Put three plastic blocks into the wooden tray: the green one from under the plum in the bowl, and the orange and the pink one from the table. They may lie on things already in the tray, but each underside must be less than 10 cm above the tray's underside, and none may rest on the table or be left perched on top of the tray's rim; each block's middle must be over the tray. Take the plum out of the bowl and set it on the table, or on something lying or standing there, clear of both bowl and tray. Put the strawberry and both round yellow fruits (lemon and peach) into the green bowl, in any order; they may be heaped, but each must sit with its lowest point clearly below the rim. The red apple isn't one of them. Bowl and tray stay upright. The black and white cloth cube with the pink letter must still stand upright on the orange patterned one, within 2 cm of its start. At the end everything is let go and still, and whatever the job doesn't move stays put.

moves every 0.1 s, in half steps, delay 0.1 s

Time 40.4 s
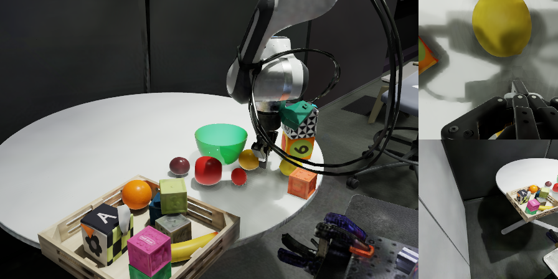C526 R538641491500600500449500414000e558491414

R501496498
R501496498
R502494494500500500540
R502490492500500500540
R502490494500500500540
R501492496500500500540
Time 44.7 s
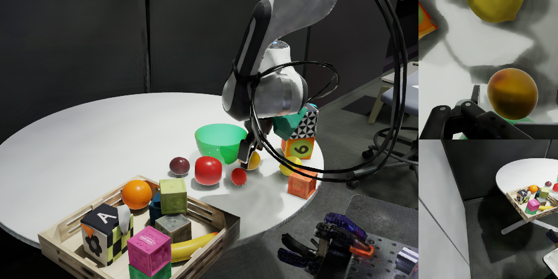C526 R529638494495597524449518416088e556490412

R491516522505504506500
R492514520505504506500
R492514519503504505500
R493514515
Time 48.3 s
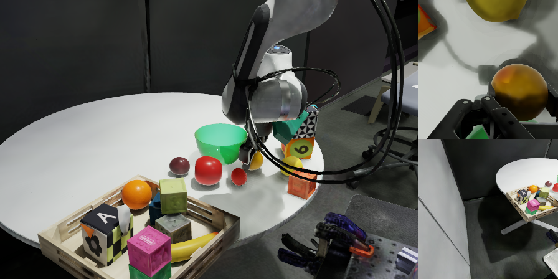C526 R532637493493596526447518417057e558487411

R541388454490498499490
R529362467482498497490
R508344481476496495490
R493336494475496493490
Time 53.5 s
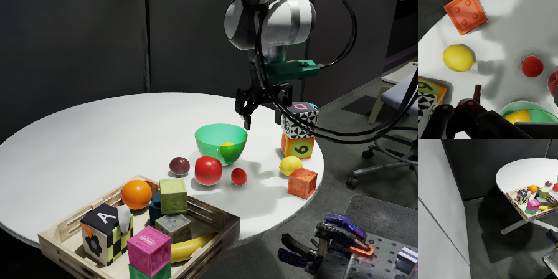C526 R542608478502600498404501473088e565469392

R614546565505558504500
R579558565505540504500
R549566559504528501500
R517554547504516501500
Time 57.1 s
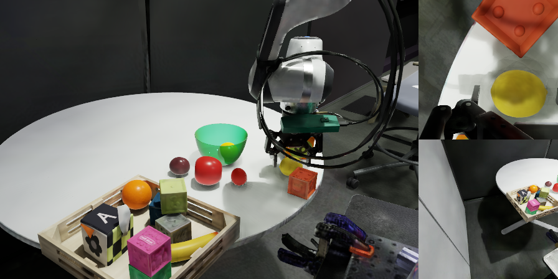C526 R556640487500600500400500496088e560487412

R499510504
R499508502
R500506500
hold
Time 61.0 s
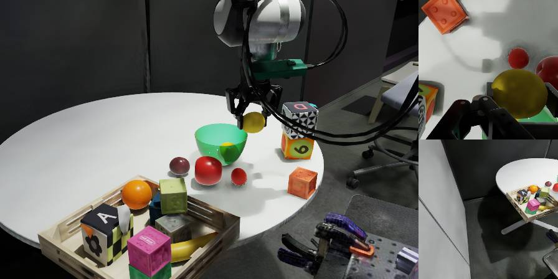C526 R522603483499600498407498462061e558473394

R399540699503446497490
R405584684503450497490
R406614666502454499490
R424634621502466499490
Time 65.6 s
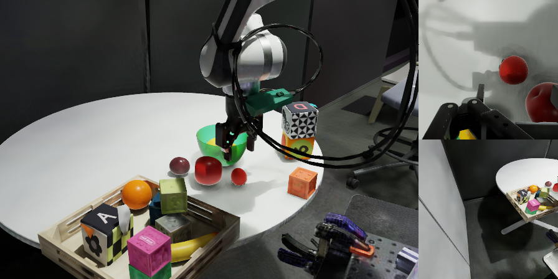C526 R520626477502600498424500435079e553480400

R502480488505504504500
R503482489505504504500
R503486489503504503500
R505490491
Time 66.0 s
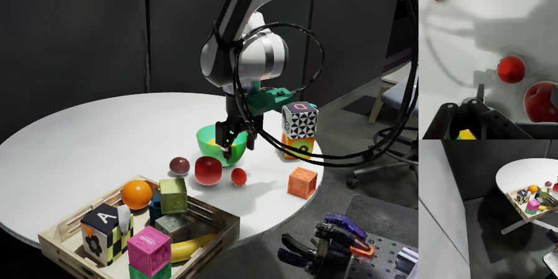C526 R520624476501600500424500436079e554478399

R506496495
hold
hold
R499504504
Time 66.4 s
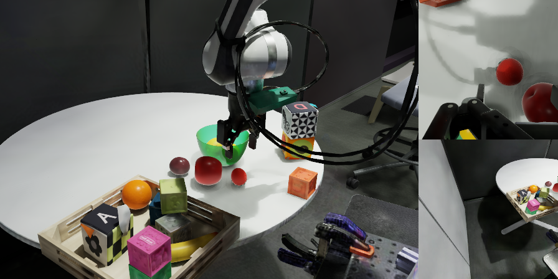C526 R520623475500600500423500437079e554477398

R496504505
R496504505
R496504505
R498504506
R498504506
R498504506
R498524508500474500500
R495546511500448500500
R495566509500454500500
R495580509500472500500
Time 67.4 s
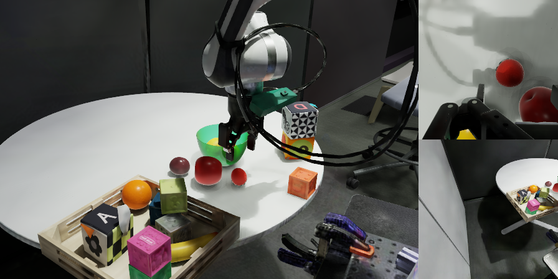C526 R520627475500600500435500424079e553480400

R500580508500486500500
R498572506500492500500
R496560505
R494552507
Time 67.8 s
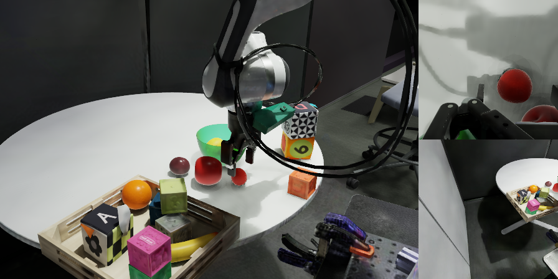C526 R521638475502600501438501421079e551485405

R494534507
R494520507
R494510507
R492504506
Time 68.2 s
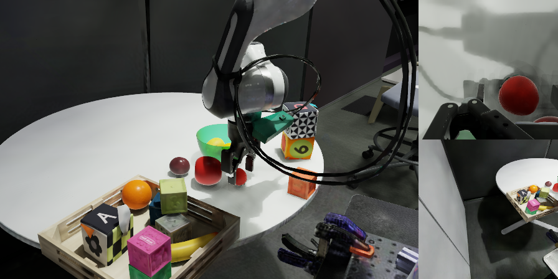C526 R521640475502600501438502421079e550487407

R493504504
R495504503
R499504502
hold
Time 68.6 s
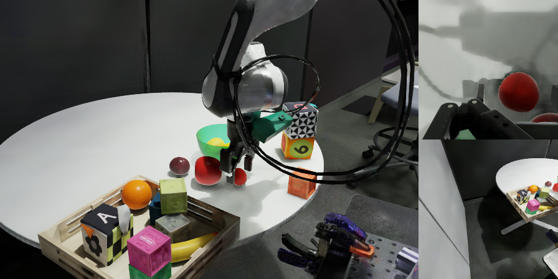C526 R520641476500600500439500421079e551488407

hold
hold
R498500499500500500460
R500500500500500500460
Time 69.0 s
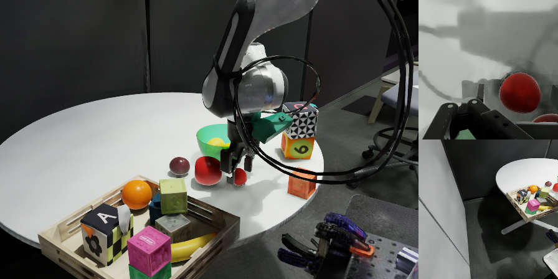C526 R520641476500600500439500421071e551488408

R500500500500500500460
R502500501500500500460
R502500501500500500460
R502500501500500500460
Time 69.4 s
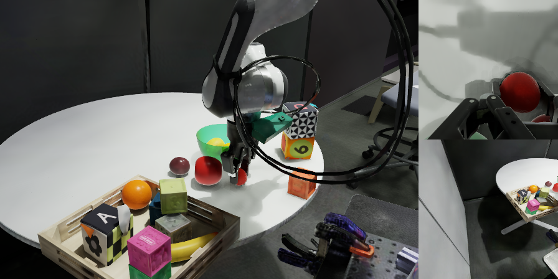C526 R520641476500600500439500421043e551488408

R501500498500500500460
R501500498500500500460
R501500498500500500460
hold
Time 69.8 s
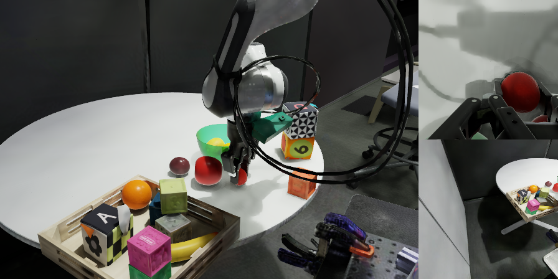C526 R520641476500600500438500421043e552487407

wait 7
R505474489
R510450482
R509404484500504500490
R508360486498510499490
R501334498498536499490
R493324508497560497490
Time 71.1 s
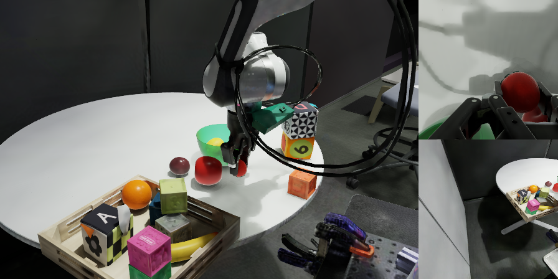C526 R519626478498600501432500426043e554481402

R482356518497582497490
R474394525495596496490
R464440543495604496490
R457472560495608496490
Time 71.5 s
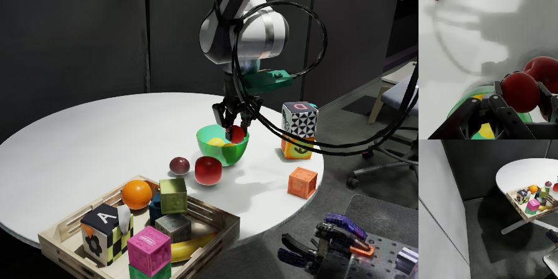C526 R516611482499600501409500458043e555475396

R449500572496610499490
R443518579496610499490
R441540578496610499490
R442552575494608498490
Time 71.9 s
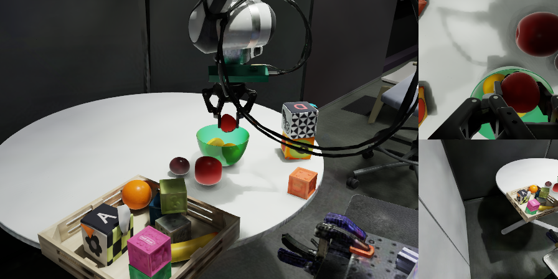C526 R511611492499600502401499510043e550481399

R444574567496602499490
R449588560496594499490
R464588537496566499490
R476582516496542499490
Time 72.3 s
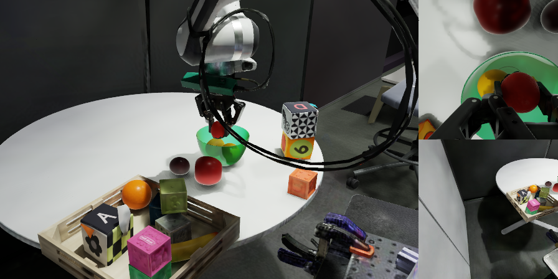C526 R506623500500600501415499553043e542492404

R484558504496522499490
R487538500500514500490
R484514504501510502490
R484502504501508502490
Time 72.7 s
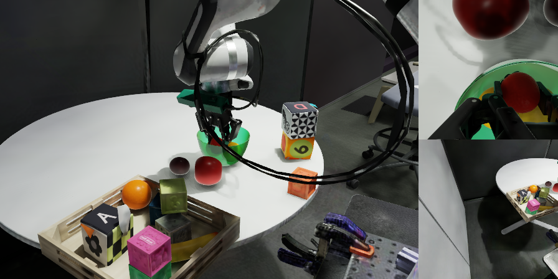C526 R506632500501600500419501559043e539499407

R482494503499506502490
R482492503499506502490
R483492501499506502490
R485494502499506502490
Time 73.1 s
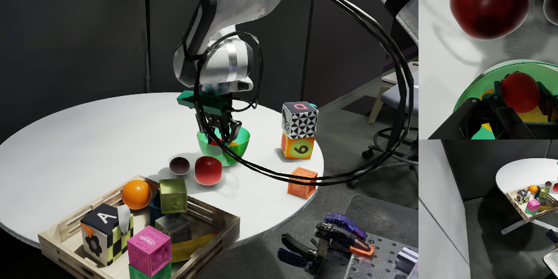C526 R506632500500600500420500560043e538500407

R487496500500504500514
R492498498498504499511
R497500497498502499511
R501502498498500499506
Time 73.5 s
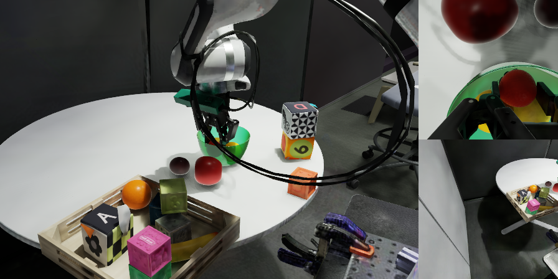C526 R504631500500600500421500562054e538500407

R504502499
R504500499
hold
hold
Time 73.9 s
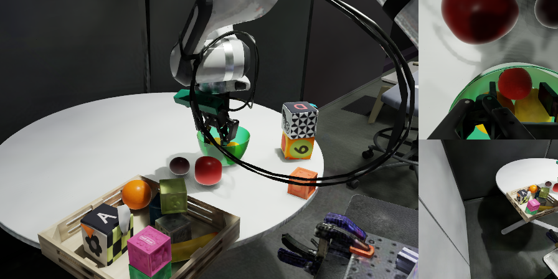C526 R504631500500600500421500562054e537500406

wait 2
R505474491
R510448482
R526406470500486500500
R541370460500472500500
R578370434498444499500
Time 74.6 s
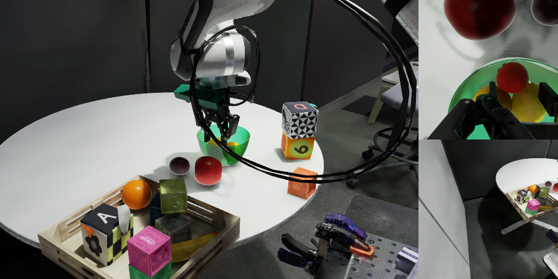C526 R506622501500600501417499556054e541493403

R611386410498420499500
R628426401496402499512
R634460402498394499512
R631490406499390502517
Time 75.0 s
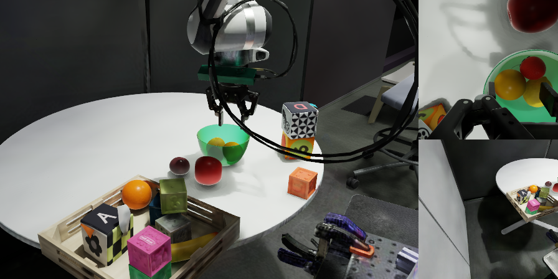C526 R520611493501600499402501521066e549482399

R626508406503388503508
R623520403503388503515
R624526401505388504508
R620530398505388504508
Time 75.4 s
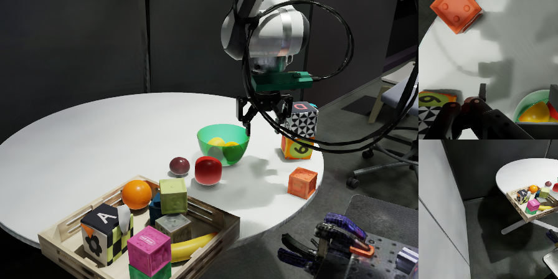C526 R539616482501600497405500468082e559474397

R618530398505390504500
R600526409508404502500
R584518423508418502500
R547504447508444502500
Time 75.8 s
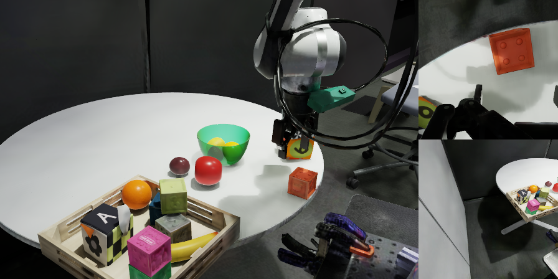C526 R558624469501600496432498426083e567471397

R520490466508466502500
R501482484508480502500
R495478490508486502500
R496480493508490500500
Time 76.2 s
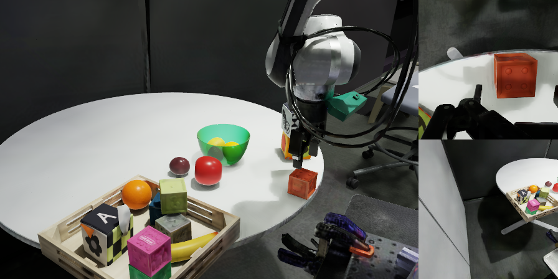C526 R559625467500600496438497421083e569470397

R500482492508492500500
R502484492506494500500
R502488492
R501492496
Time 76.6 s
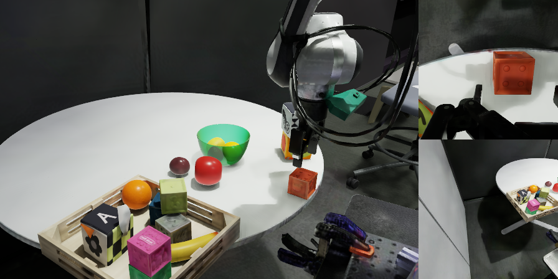C526 R559622466500600500441500419083e571469395

hold
hold
R499504504
R499506504
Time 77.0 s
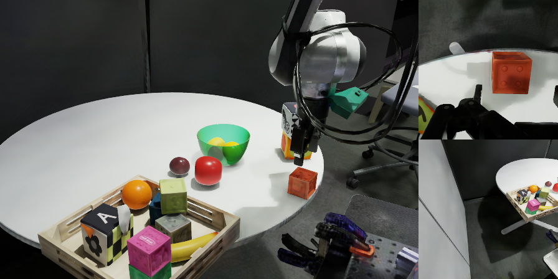C526 R559622466500600500442500419083e571468394

R499506504
R499506504
R499506504
R499506504
R499506504
R499506504
R499504504
R499504504
R498502506
R499500504
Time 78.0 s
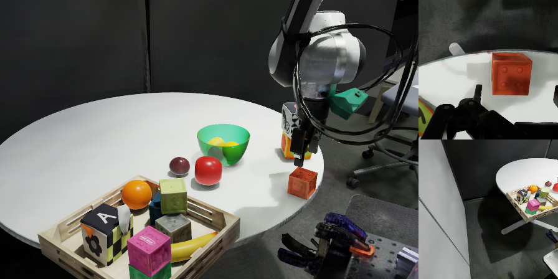C526 R559622466500600500441500419083e571468394

R499500504
hold
hold
R496526505
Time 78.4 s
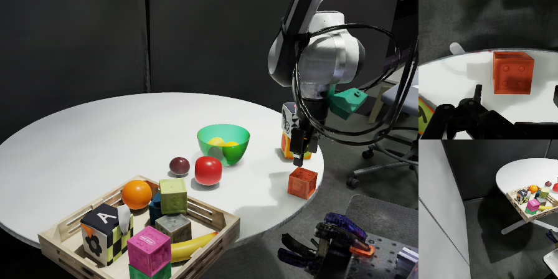C526 R559623467500600500441500419083e571469395

R494554513
R496574507
R500584500
R503576497
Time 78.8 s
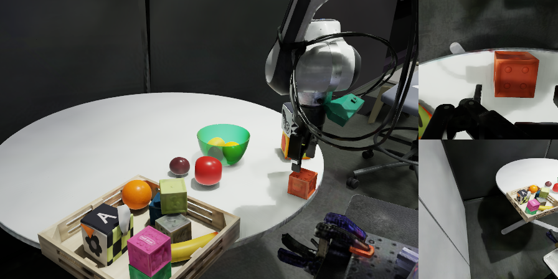C526 R559631467502600500441501419083e569473400

R505562497
R504538501
R501518502
R501504504
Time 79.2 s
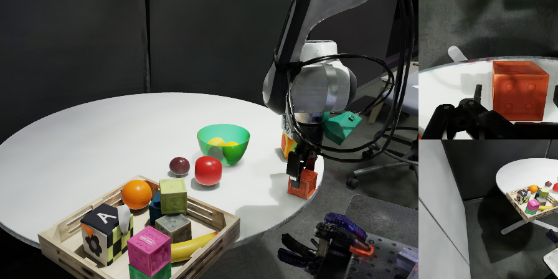C526 R559638466502600500441501419083e567477405

R501496504
R501496502
R502496501
R502494499499498504460
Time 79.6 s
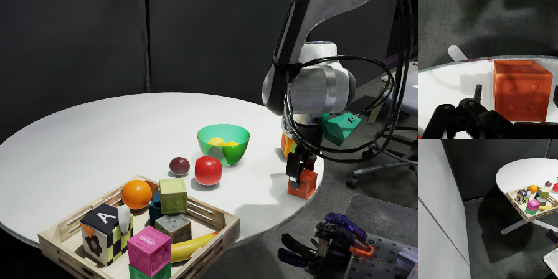C526 R559638466501600500441500419082e567478406

R501492498499498502460
R500492500499498502460
R499492498499500502460
R499492498499500502460
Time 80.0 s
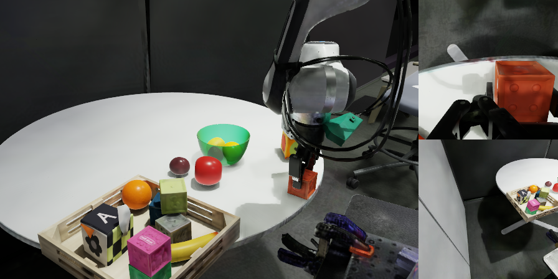C526 R559638467500600500441500419050e568478406

R499494498500500500460
R499494496500500500460
R499494496500500500460
R499494496500500500460
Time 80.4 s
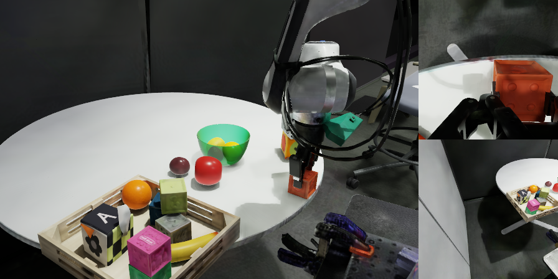C526 R559638467500600500441500419049e568478406

R499494496
R499494496
R499494496
R500496494
R500498494
R500498494
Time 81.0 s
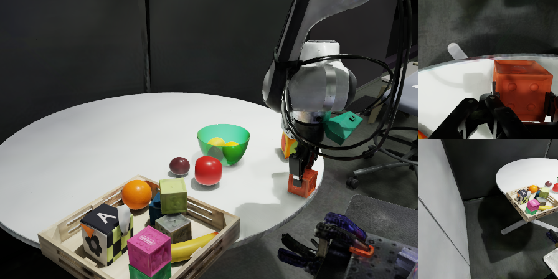C526 R559637467500600500441500419049e568477406

R500500494
R501500496
hold
hold
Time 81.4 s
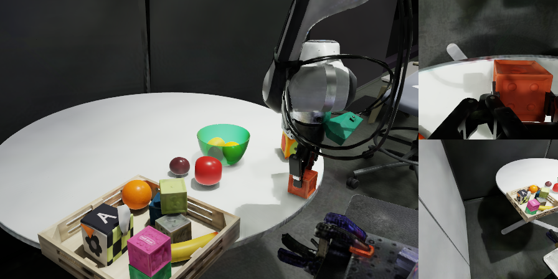C526 R559637466500600500441500419049e568476405

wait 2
R502474492
R503448482
R474416467500498500490
R444390456
R405384442500496500490
